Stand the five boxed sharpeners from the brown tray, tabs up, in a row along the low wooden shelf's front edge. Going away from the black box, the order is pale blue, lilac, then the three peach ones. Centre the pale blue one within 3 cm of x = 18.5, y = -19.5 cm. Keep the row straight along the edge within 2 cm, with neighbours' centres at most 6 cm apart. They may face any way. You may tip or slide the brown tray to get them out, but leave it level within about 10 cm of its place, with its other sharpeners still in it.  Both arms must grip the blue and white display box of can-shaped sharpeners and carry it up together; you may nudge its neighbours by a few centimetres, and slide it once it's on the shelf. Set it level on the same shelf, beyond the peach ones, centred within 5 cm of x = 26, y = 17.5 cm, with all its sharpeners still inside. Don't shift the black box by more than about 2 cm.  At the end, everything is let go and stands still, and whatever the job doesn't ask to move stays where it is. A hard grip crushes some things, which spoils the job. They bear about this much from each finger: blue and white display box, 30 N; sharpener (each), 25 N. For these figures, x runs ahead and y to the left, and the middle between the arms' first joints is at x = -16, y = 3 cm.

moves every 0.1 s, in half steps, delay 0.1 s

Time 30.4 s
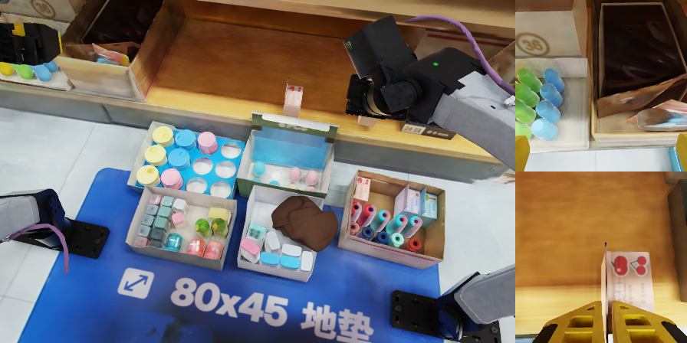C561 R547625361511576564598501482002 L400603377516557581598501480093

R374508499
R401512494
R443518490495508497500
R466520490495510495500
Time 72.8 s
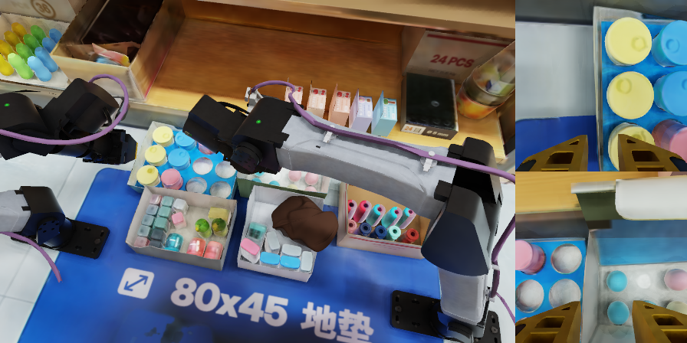C561 R498642341503581558597511480029 L433652346522587544597485482015

R483508487 L496508509505494503500
R493504485 L493508505505494503500
R499504484 L491510504503496506500
R501504486 L491510504503496506500
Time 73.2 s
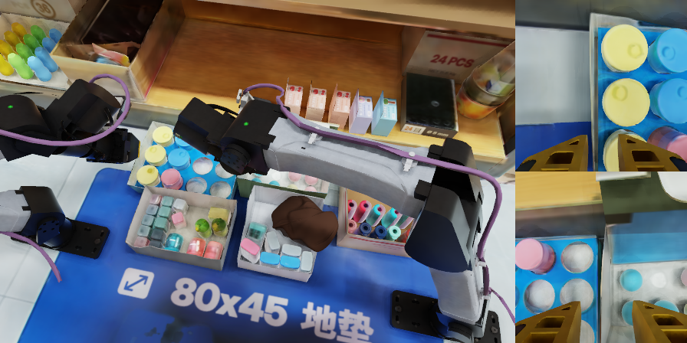C561 R495642341502581559597512480029 L434652347523586545597483483015

R501504484499502494500 L490508502501496506500
R501504484499502494500 L494506501
R502504487499502494500 L496504501
R505504493 L496504499
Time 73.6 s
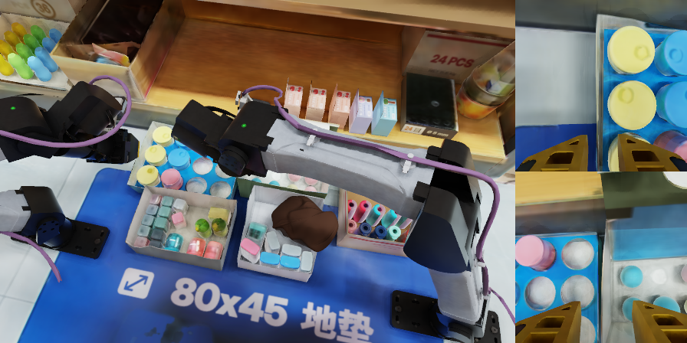C561 R494642340503582558597512479029 L433653347520586546598486484015

R508502499
R507500503
R505498503
R503498504
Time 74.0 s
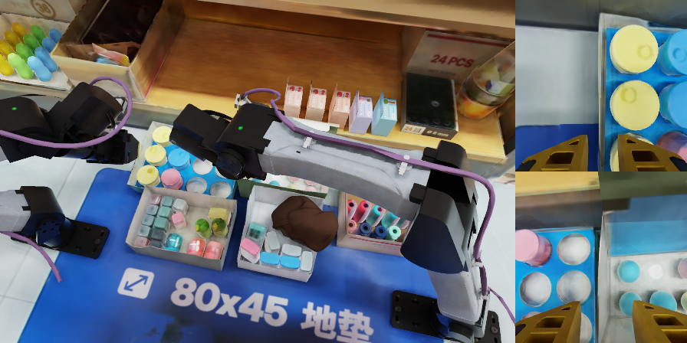C561 R495643339504582557597510479029 L433653347520587546598486485015

R503498504
hold
hold
hold
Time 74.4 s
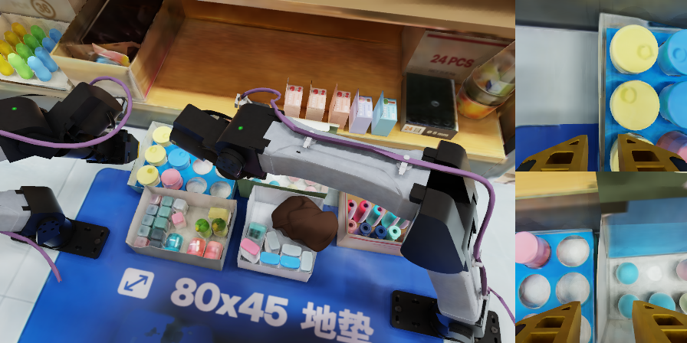C561 R495643339505581558597510478029 L433653347520587546598486485015

hold
L502514502
L503528504500504500500
L505536505
L510534508
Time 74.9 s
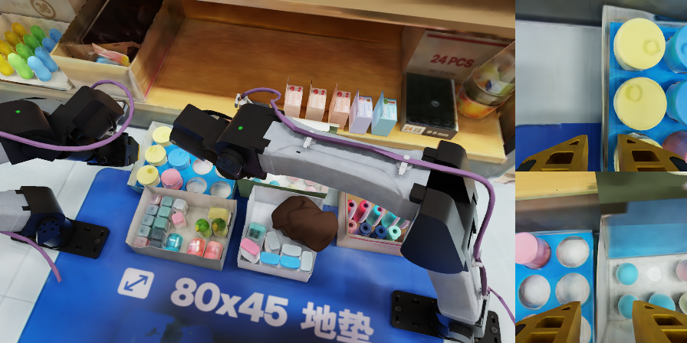C561 R495643339505581558597510478029 L432658347518588545598488485015

L516524511503506495500
L516520511503506493500
L516518509503504495500
L514518510503504495500
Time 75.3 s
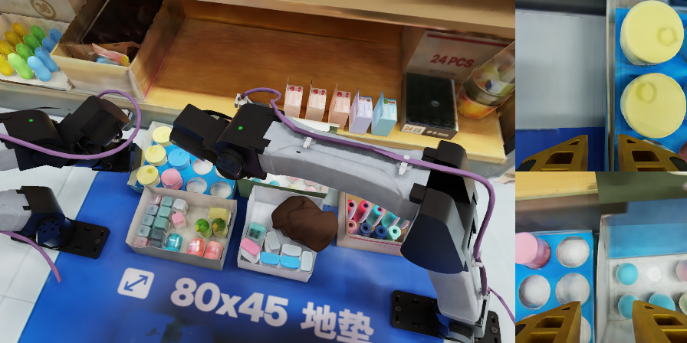C561 R495643339505581558597510478029 L433662347518587545598488484015

L514518508501504496500
L511518506501504496500
L511512506
L511506504
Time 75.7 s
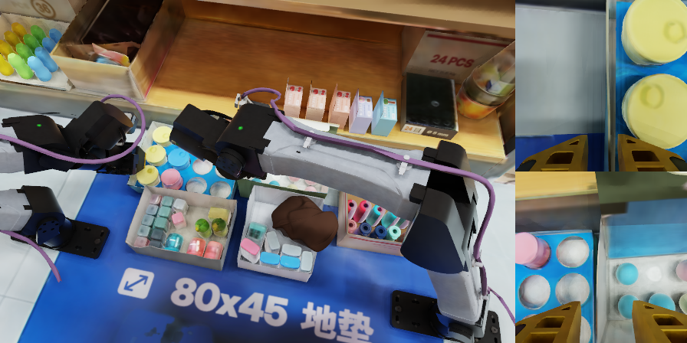C561 R495643339505581558597510478029 L433665348519587546598487484015

L509502502
L507502503
L506502501
L506502501
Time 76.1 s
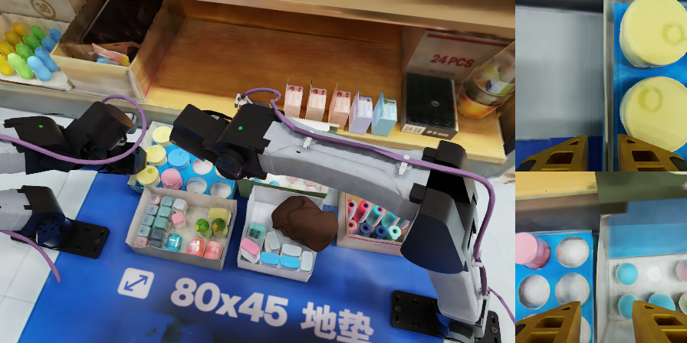C561 R496643339505581558597509478029 L434665348520586546598487484015

L504502501
hold
hold
L502500500500500498490
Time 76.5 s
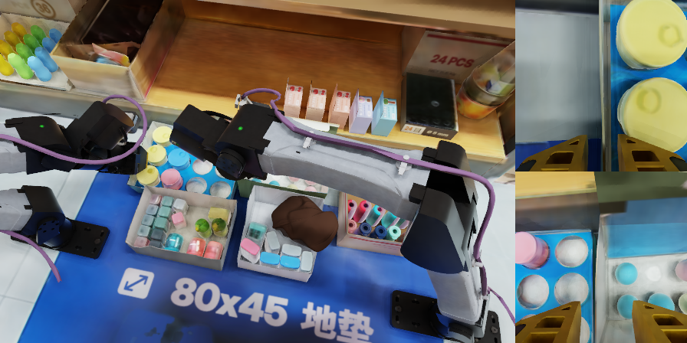C561 R496643339505581558597509478029 L434665348521586546597486482012

L502500498500500500490
hold
hold
hold
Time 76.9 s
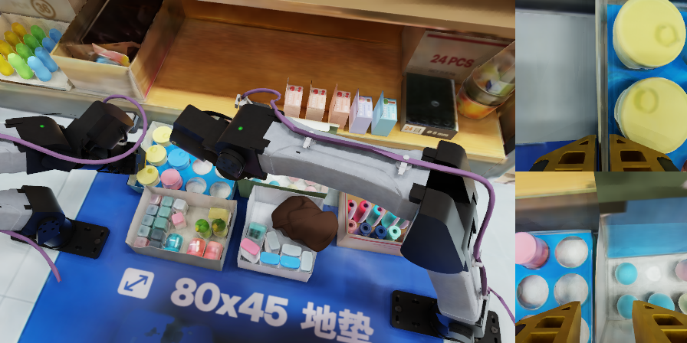C561 R496643339505581558597509478029 L435665348521586546597486482004

hold
L506500499
L516500497
L524500496
L533496494
L539496493
L541496492497500494500
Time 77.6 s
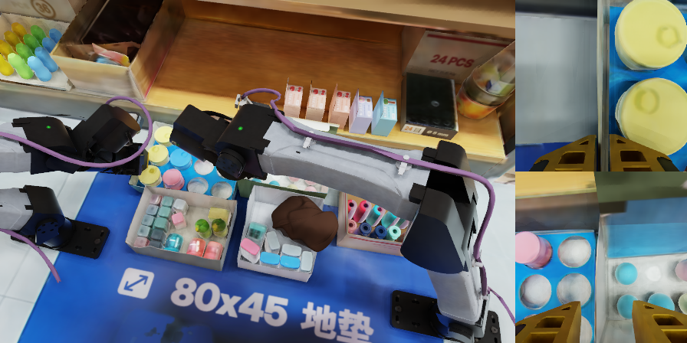C561 R496643339505581558597509478029 L437665348517586548598489484004

L535496491497502493500
L529496492497502493500
L529496492496504491500
L529494494496504491500
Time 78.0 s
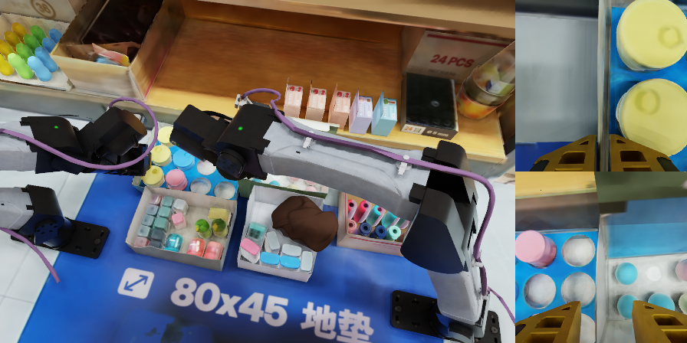C561 R496643339505581558597509478029 L437665348516586549598490485004

L529496492496506491500
L529494492496506491500
L527496493496506491500
L527496493496506491500
L529496492496506491500
L529496492494506491500
L527496493496506491500
L529494492496506491500
L529494492496506491500
L535496491496506491500
L543496490496506491500
L549494489494506491500
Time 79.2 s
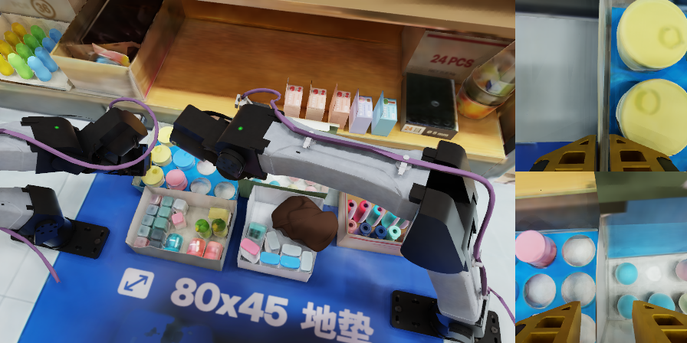C561 R496643339505581558597509478029 L438665348516585550598490485004

L551496488494506491500
L545496489494506489500
L539496491496506489500
L537496491496506489500
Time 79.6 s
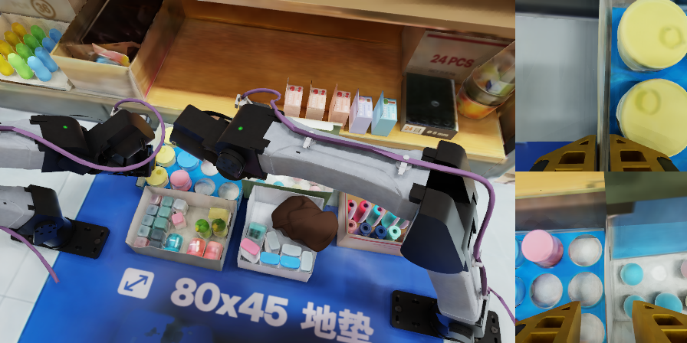C561 R496643339505581558597509478029 L439665348515586549599491485004

L537496491496506489500
L535496491494506489500
L535494491494506489500
L535496491494506489500
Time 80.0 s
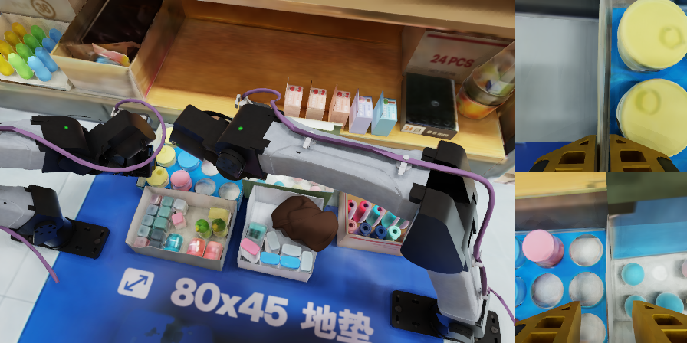C561 R496643339505581558597509478029 L440665348515586550599492486004

L535496491494506489500
L535496491494506489500
L535494491494506489500
L533496492494506489500
L535494491494506489500
L535494491494506489500
L535494491494506489500
R490502500498498500491 L519496494494506489500
R479502498498498502491 L504496499494506489500
R461504497497498505495 L486498501494506489500
R444508496495498505500 L472500501494508489500
R435520490491496504500 L458500504497506494500
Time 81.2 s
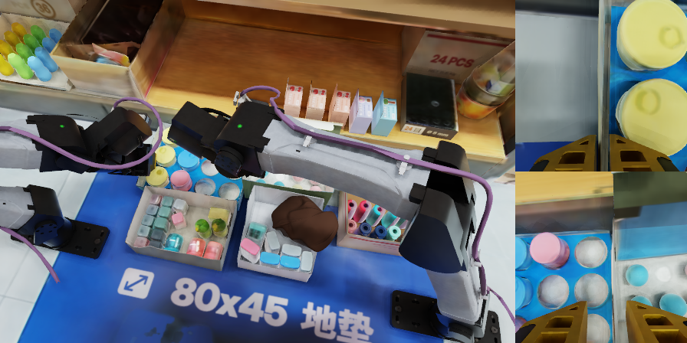C561 R492640341502581559597513478021 L439665348520586547598486484004

R437534481488496500500 L448502506
R445536476486494499500 L444502506499504504500
R449532477488496500500 L436502508501504506500
R459528479488496500500 L440502507501504508500
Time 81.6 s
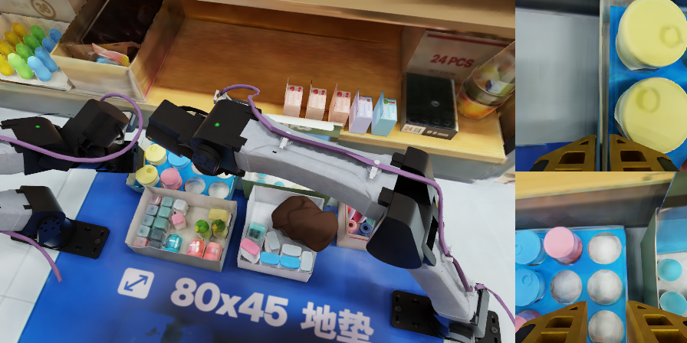C561 R483642340500582557597514480021 L432665349524586545597482483004

R468526482489498498500 L446502506501502508500
R481526483491498498500 L464502505502502510500
R487528484491498496500 L476502502501502508500
R493528483491498496500 L484502501501502508500
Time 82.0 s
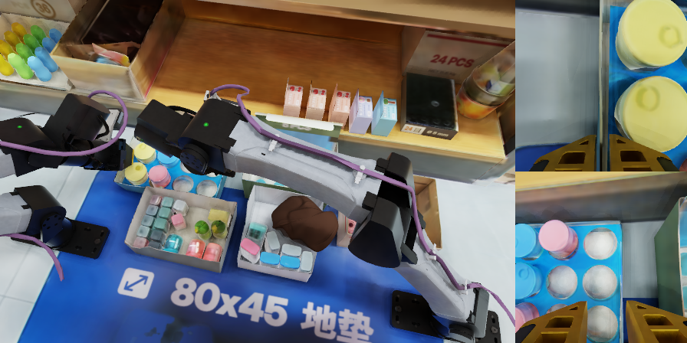C561 R481642340499583556597515480021 L427665350524586545597482482004

R491526485493498497500 L484502501501500508500
R489526486493498497500 L484502501501500508500
R490526488493498497500 L484502501501500508500
R490524488493498497500 L484502501501500508500
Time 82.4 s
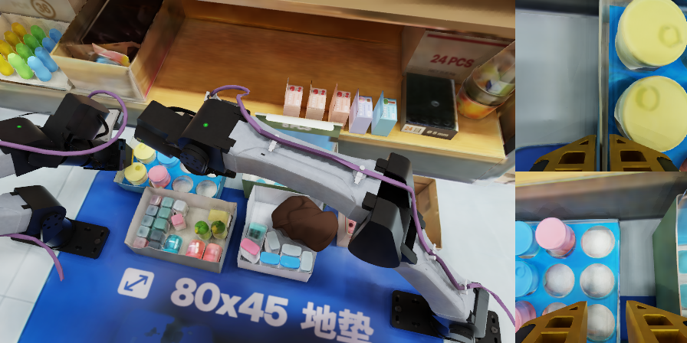C561 R480643339499584555597514480021 L427665350524586545597482482004

R492516491 L486502501501498506500
R497504496 L488502500501498506500
R498494500 L492502500
R500492502 L494502499
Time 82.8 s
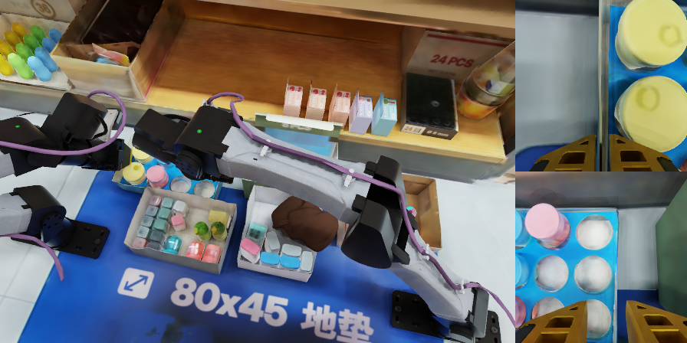C561 R479646337500585553597512481021 L426665350523586545597484481004

R500492502 L494502499
R500496502 L494502499
L496502499
L498502498
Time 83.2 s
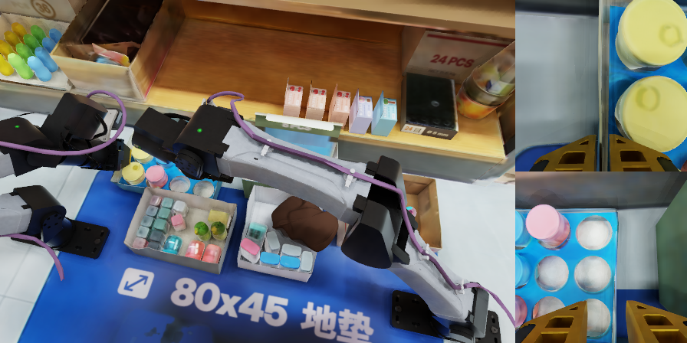C561 R479645338499585553597513481021 L426665350522586546597485481004

hold
hold
hold
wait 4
R500518502502502500500
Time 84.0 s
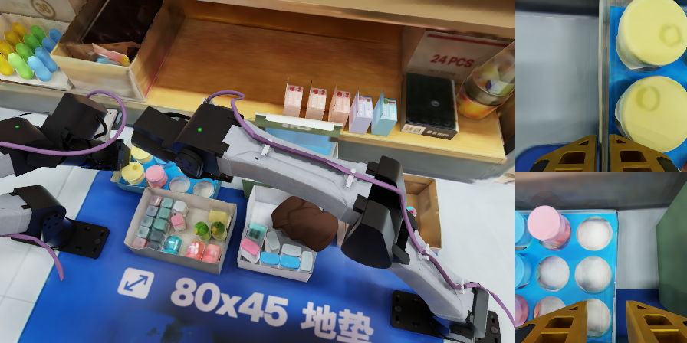C561 R479645338499585553597513481021 L426665350522586546597485481004

R501536504
R503558504502504500500
R499562506503506504500
R492548512506508509500
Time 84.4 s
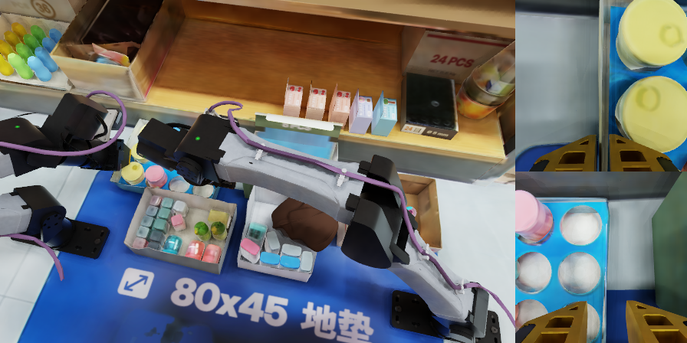C561 R481656336505586550598507479021 L426665350522586546597485482004

R486538513508508513500
R486530513508506511500
R492528512508504509500
R494524511507502507500
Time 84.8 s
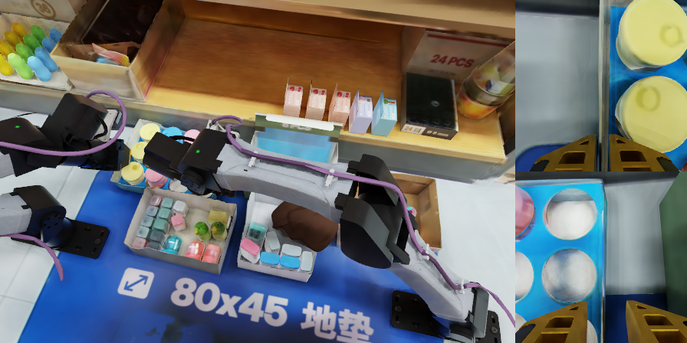C561 R480663337503586551597510477021 L426665350521586546597486482004

R498528511505502505500
R498522511505502505500
R498522511505502505500
R500516510505502503500
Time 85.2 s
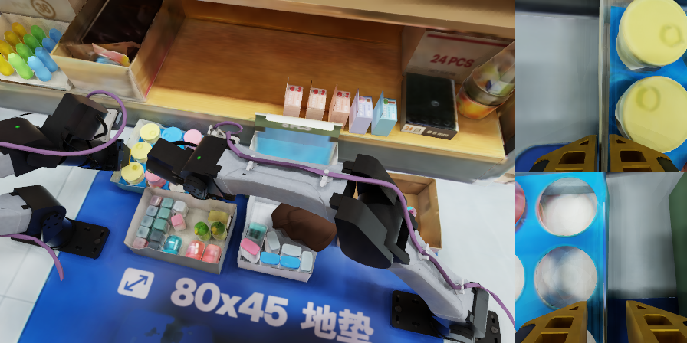C561 R480666337503586551597511477021 L425665350521586546597486482004

R500510510
R500506510
R502506510
R501506508
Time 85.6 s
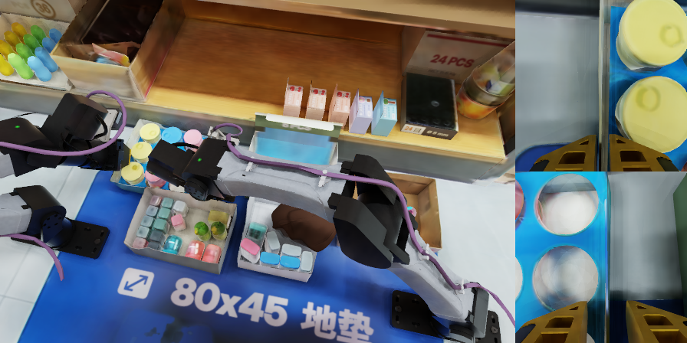C561 R480666337502586552597512477021 L425665350521586546597485482004

R503506507
R503506507
R505504505
R504504501
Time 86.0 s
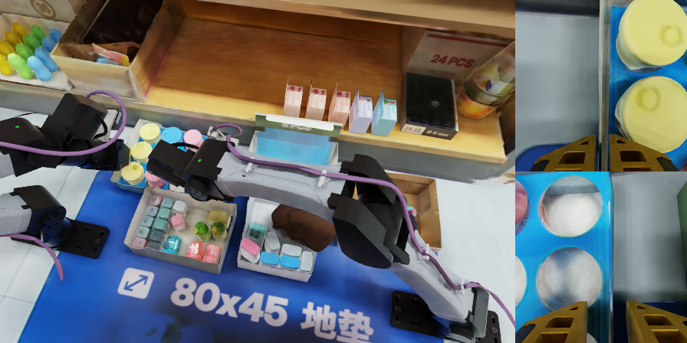C561 R479667338501585553596513477021 L425665350521586546597485482004

R506504499
R506504497
R505504495
R505502493
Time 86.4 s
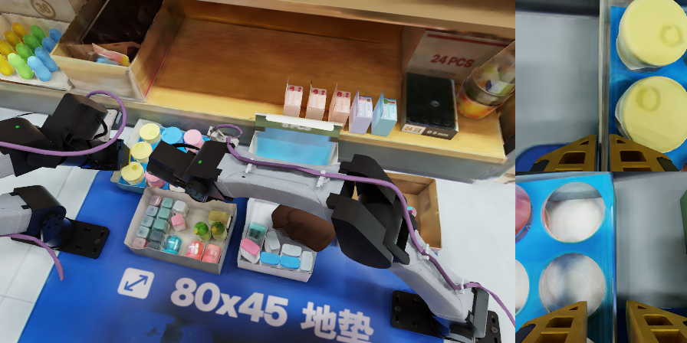C561 R479667339501584555596514477021 L425665350521586546597485482004

R505502493
R505502493
R505502493496498499485
R505502493496498499485
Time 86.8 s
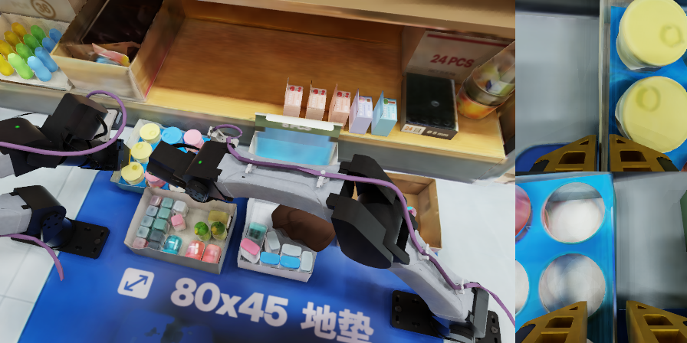C561 R479667339501583555596515476015 L425665350521586546597486482004

R504502491495496497492
R503504493495496497494
R503504493495496497494
R503504493495496497494
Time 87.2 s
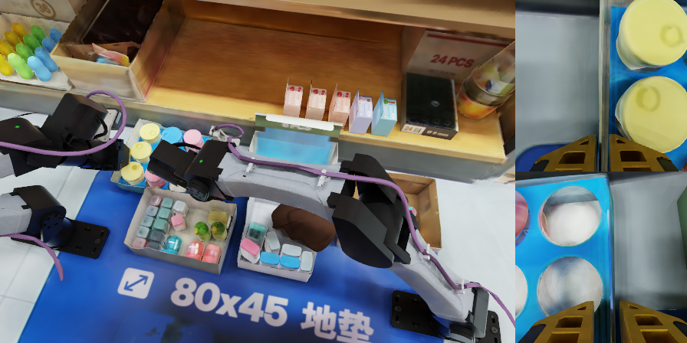C561 R479667339501583555596515475012 L425665350521586546597486482004

R503502493
R503502493
R504494491497496496490 L498492488500498498500
R504484487497494496490 L496486478
R504466489497492496490 L494466479500494500500
R506448491499494496490 L497448482502494500500
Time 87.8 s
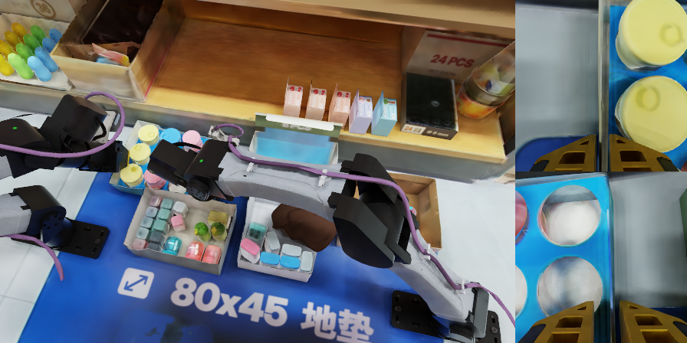C561 R478667338499585552596515478012 L424665347520587544598486484004

R511422494 L501422494504494499500
R514398501506498497490 L507396505507494497500
R527372505509500494490 L520376510511496494500
R540360505511502494490 L531366512513496492500
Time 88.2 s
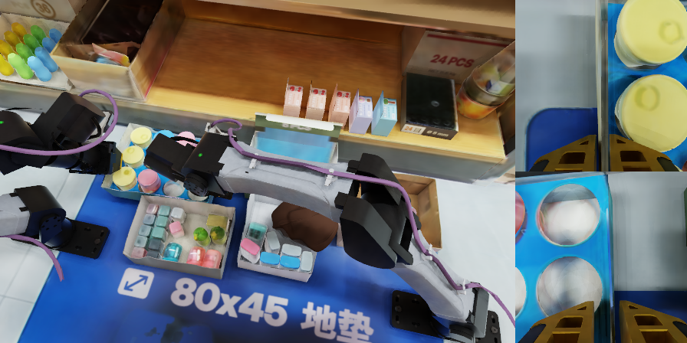C561 R478660336497587549597515480012 L423657344516590541598489486004

R553358500511502494490 L545364512513498492500
R561362499511502494490 L555368512512498490500
R564370496511502494490 L561376509514496489500
R562376496511502494490 L559380509514494487500
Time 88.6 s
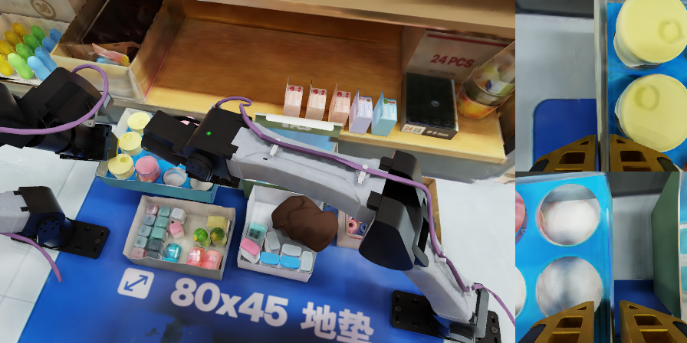C561 R484644334498587549597514479012 L429641342515590540598490485004

R553396500513500495490 L549400511514494487500
R542412504514500497490 L537416513515492485500
R528434507514500497490 L526438518516494487500
R520446510514500497490 L518450519514494487500
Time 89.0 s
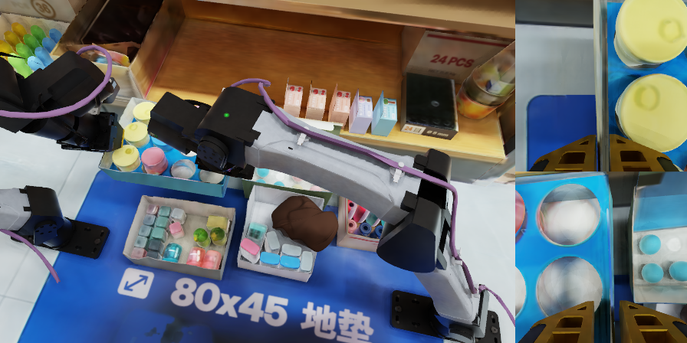C561 R489635333499587548597513480012 L434633341515590540598490485004

R516452511514500499490 L514454522514494487500
R516452511514500499490 L514454522516494487500
R516452511514500499490 L514454522516494487500
R516452511514502499490 L514454522516494487500
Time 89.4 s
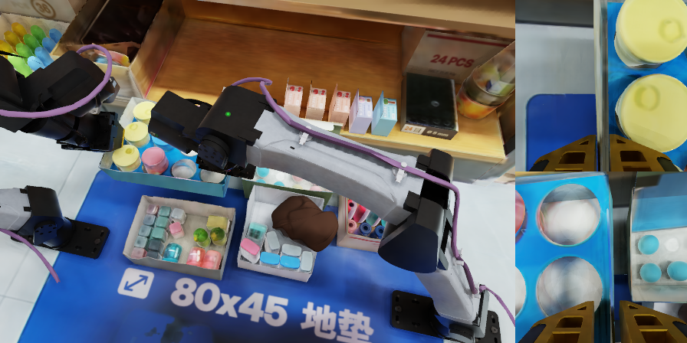C561 R489634333498587549597513480012 L434632341516590541598489485004

R516456511512502498490 L514460522514496489500
R514466510510500498490 L512472518513496492500
R509480506506500499490 L507486513509498494500
R505490503 L504494509506498497500
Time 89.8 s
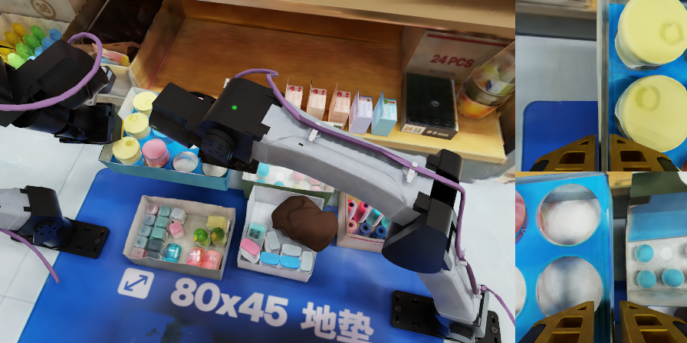C561 R490630334499585553597513480012 L436628342519587545598486486004

R502496502 L501498506
hold
hold
hold
